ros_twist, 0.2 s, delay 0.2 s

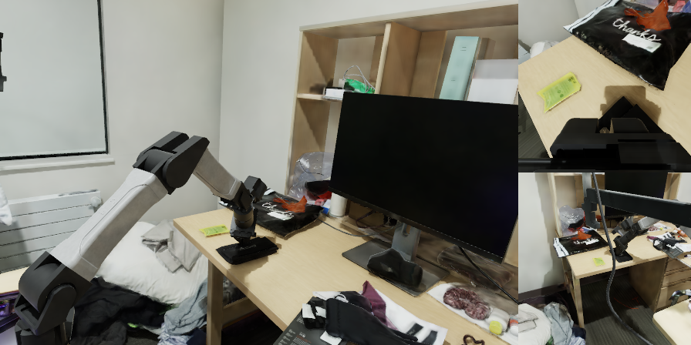R 482 324 19, 34 59 -73, 85 -53 -3, 0. Camera 107 -491 509, 44 86 -27, 90 -44 7

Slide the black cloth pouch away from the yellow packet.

twist: {linear: {x: 0.040, y: -0.131, z: -0.001}, angular: {x: 0.03, y: 0.02, z: 0.01}}
gripper: {position: 0.000}
